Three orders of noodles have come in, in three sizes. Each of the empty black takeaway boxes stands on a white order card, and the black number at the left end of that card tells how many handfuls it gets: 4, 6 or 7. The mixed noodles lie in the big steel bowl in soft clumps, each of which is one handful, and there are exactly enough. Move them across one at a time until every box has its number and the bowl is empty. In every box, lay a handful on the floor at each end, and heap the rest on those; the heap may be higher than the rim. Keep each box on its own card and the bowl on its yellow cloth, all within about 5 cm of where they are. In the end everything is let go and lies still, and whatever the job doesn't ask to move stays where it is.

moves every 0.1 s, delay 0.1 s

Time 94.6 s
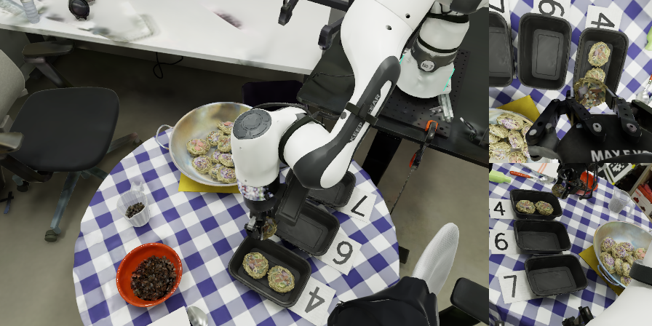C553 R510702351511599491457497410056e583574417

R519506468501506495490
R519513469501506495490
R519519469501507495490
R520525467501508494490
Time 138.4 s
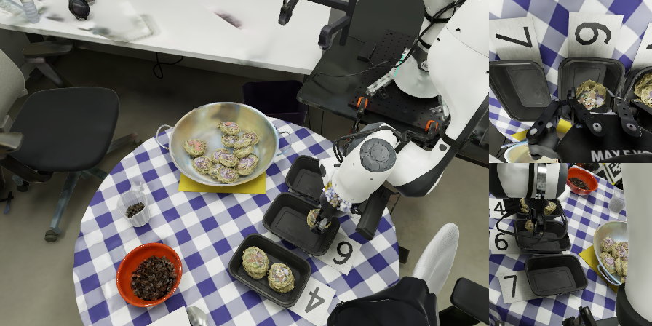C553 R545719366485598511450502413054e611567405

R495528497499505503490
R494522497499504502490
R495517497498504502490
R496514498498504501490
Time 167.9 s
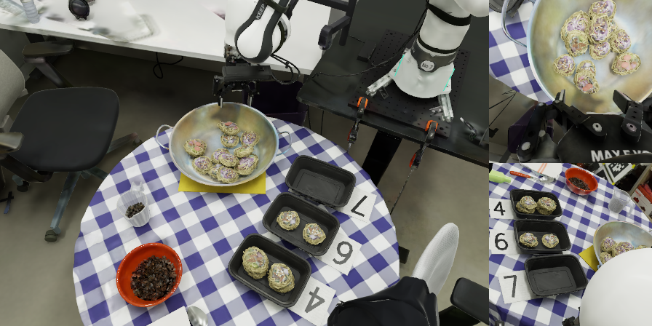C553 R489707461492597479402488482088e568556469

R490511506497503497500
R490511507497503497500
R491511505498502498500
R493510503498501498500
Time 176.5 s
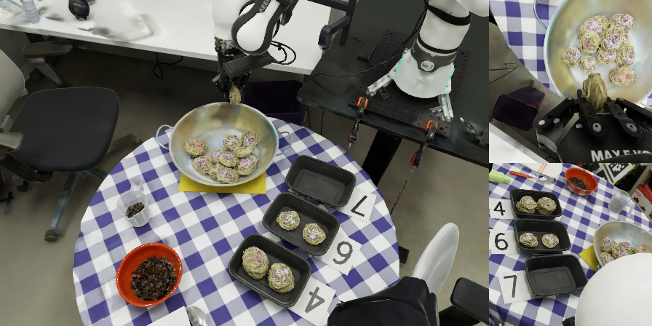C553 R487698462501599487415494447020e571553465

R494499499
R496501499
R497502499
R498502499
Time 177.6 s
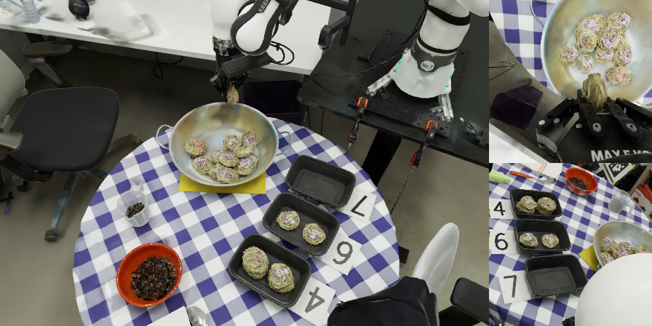C553 R485698461499599487416493447020e571553465

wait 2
R495507490497501507490
R492515480494501514490
R492523472491502520490
R495528470490501521490
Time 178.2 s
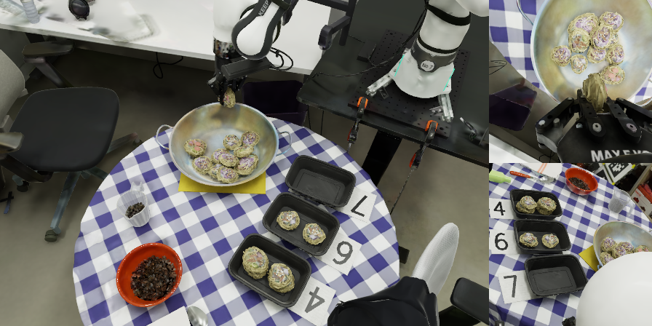C553 R482699457490598484416483448020e569555467

R497531475491501522490
R498532480492501521490
R498524490494502515490
R498528494493502516490
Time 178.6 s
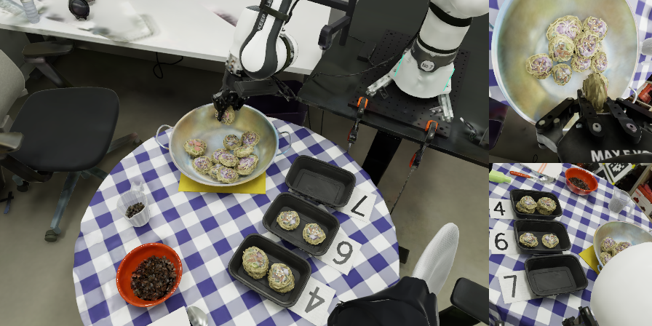C553 R480708447466591474424458451020e563566483

R497534495492502518490
R499538493494501514490
R502543494495501509490
R503539495498501504490
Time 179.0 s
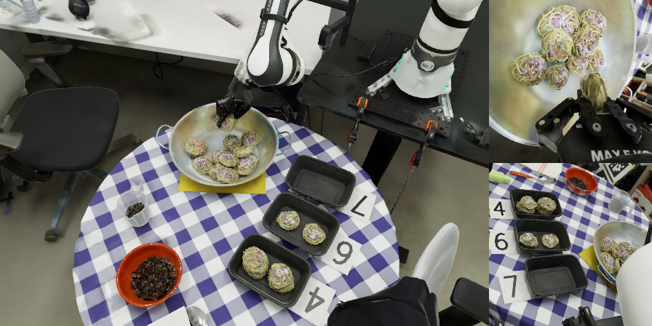C553 R479717448453583470430444456020e560584503

R500530492e493534501
R499517490e494517494
R500509492
R502506495
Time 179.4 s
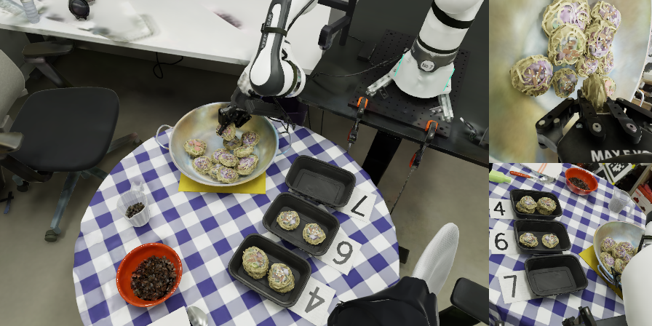C553 R478723447451582469430442457020e559595508

R503504495
R505505495
R505505496
R504504498501499499522
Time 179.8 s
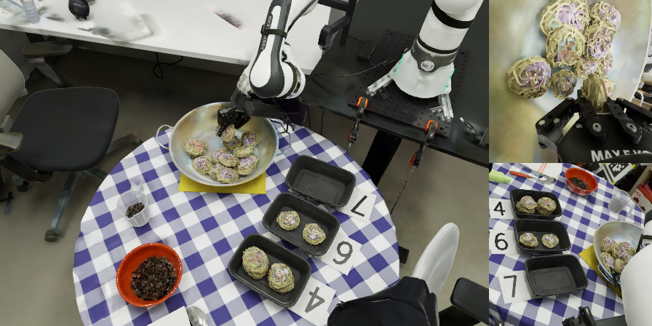C553 R478723446451581469431442457020e559595507

R503502500501499499522
R501500502500499500522
R500499503500500500514
R500498503500500500505
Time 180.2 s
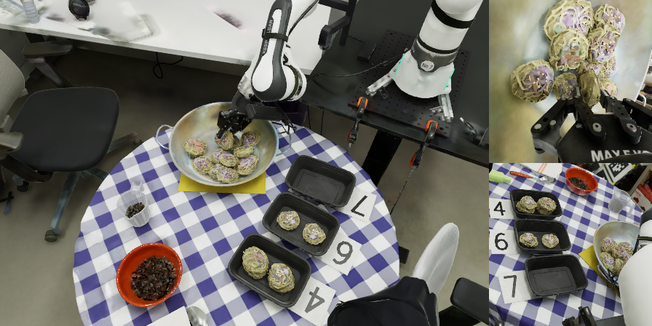C553 R479725445452582469431443456042e558596506

R501498502
R501498501
R501498501
R502499501
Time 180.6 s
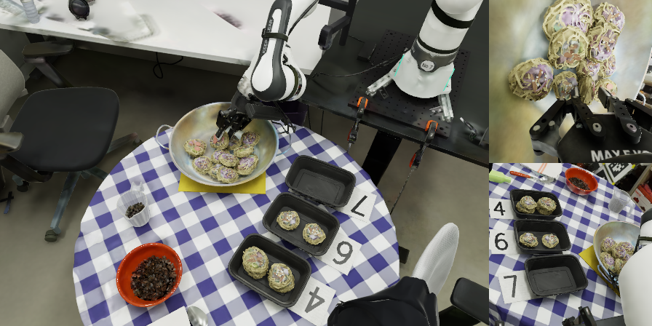C553 R478724445451582470431443456042e558595506

R502499500
R503500500
R503500500
R511486505
R518473510
R520465511503496496500
R519461510506493493500
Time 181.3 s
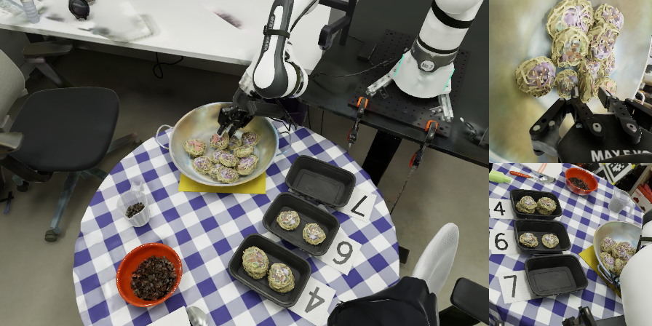C553 R481721448452582470431443455042e559589505

R514465504510489489500
R508469499513485487500
R501471495516484486540
R493469490517483487540
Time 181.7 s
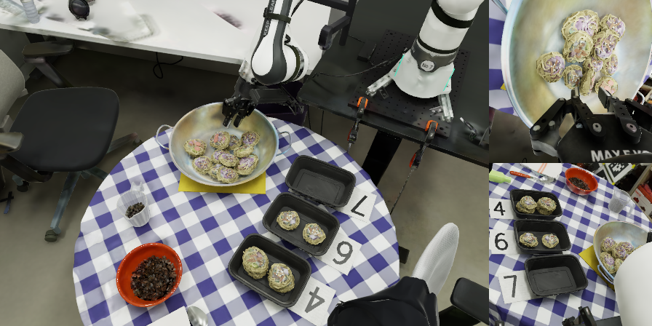C553 R486716451464589473430455445043e562574496

R488468485516484487540
R487471483515484487531
R489479485515484486521e517489429
R491488490515484485512
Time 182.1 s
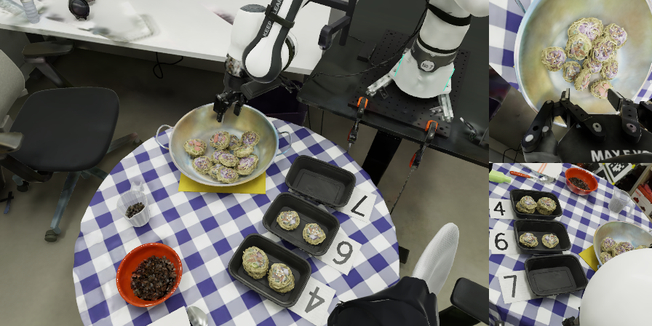C553 R483705449480597483435474428076e567558465

R492495495515484485500
R491496496515484485500
R491501495511488489500
R492507494507492493500
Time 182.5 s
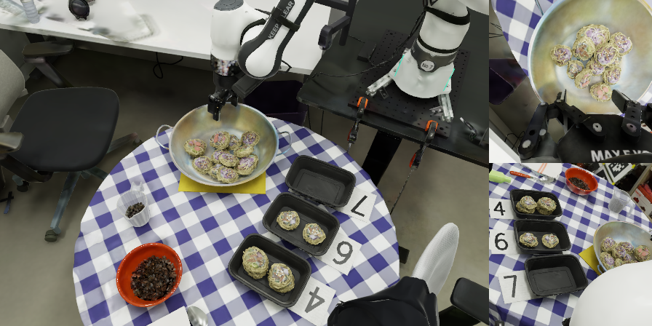C553 R481698448497600497444495417084e571556453

R494512494504494496500
R496515495503495497500
R497514495502496497500
R496511494501497498500
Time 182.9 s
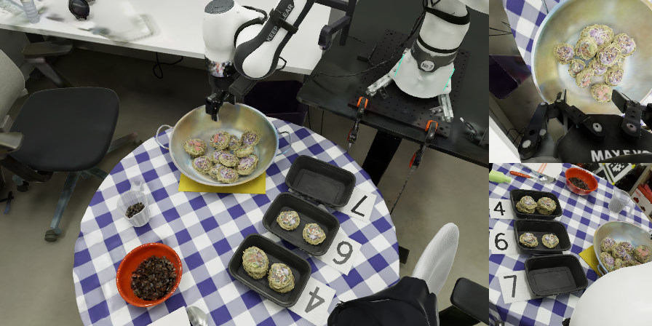C553 R481700448499600500447499415084e570558451

R496507495
R497502497
R499499499
R500497500
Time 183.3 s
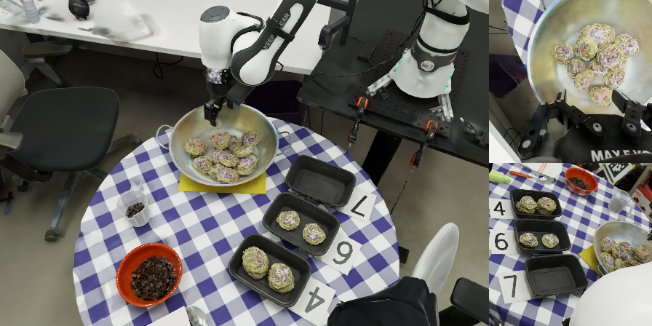C553 R480702446500600500448501415084e569561450

R501497500
R502497500
R503498500
R503498500
R503498500
R503498500
R503498500
R503498500
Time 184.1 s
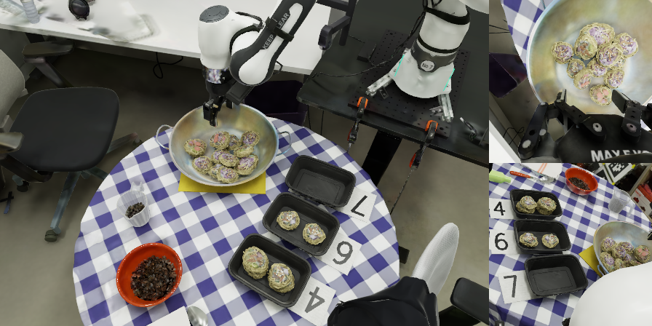C553 R479702446500600500448501414084e569561450

R503498500
R503498500
R502499500
hold
hold
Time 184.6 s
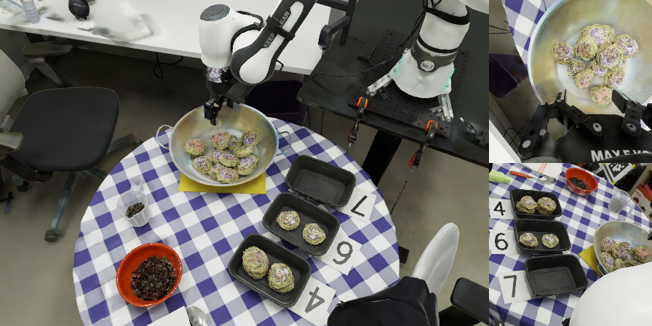C553 R480702446500600500448500414084e569560450

hold
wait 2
R503503500500492500500
R508505500500484500500
R511507501500478501500
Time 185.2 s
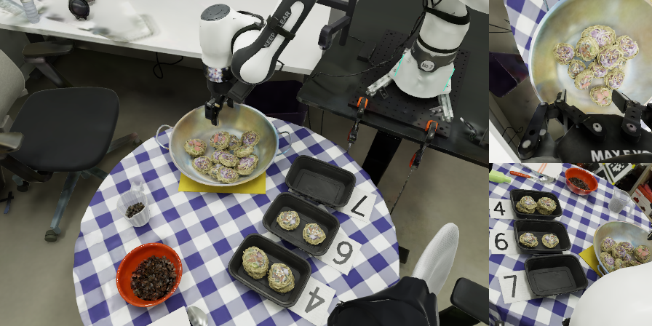C553 R481702446501600500454501411084e569560450

R513507502500476501500
R512507503499475502500
R511507504499474502500
R511506504499474503500
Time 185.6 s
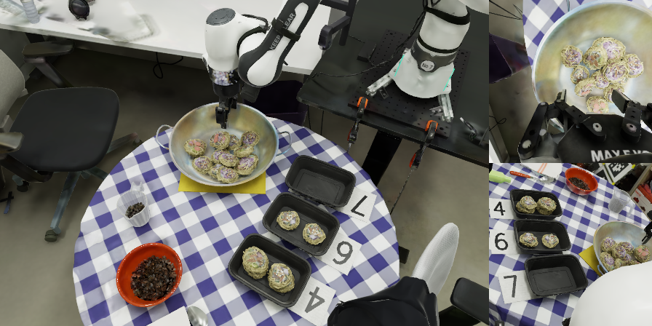C553 R485704447503600501474501403084e569559451

R510506504499474503500
R511506503500474503500
R511506503500474503500
R511506503499474503500
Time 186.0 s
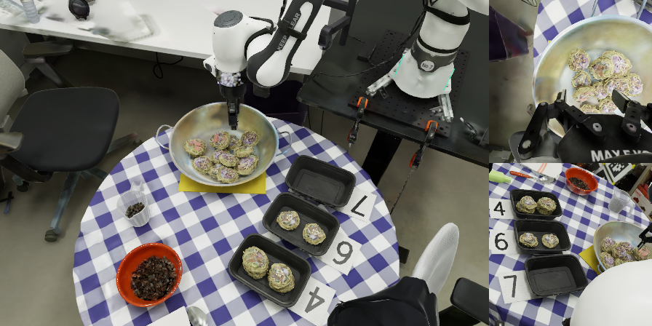C553 R490707448502600501504501400084e569558455

R511507502499473503500
R511507503499473502500
R510506504499474502500
R505504502499482503500
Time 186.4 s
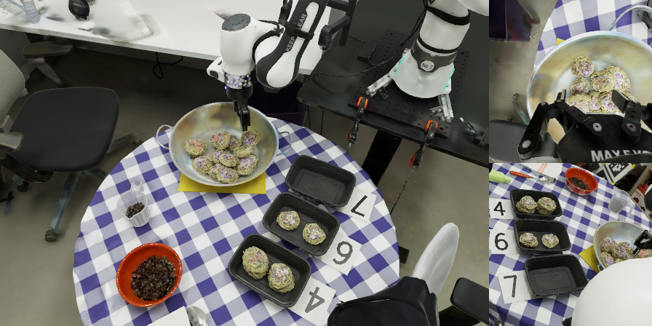C553 R495709448503600501531500405084e569557457

R504503502499483503500
R504503501499484503500
R504503501499484503500
R504504502499484503500
